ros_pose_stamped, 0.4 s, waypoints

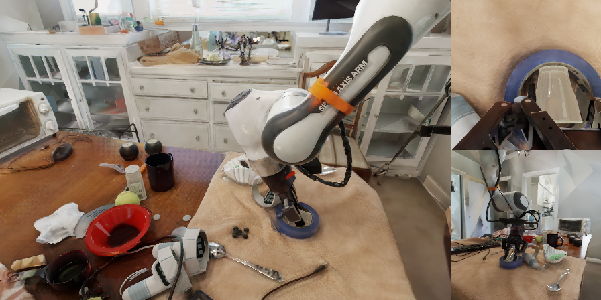R 470 38 33, -43 -19 -88, -40 91 0, 48. Camera 384 532 507, 45 -73 -51, -85 -52 -1
pose: {position: {x: 0.4701, y: 0.0379, z: 0.0335}, orientation: {x: 0.200, y: -0.949, z: 0.049, w: 0.238}}
gripper: {position: 0.0478}

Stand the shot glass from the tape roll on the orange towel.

pose: {position: {x: 0.4701, y: 0.0379, z: 0.0334}, orientation: {x: 0.199, y: -0.949, z: 0.050, w: 0.237}}
gripper: {position: 0.0083}
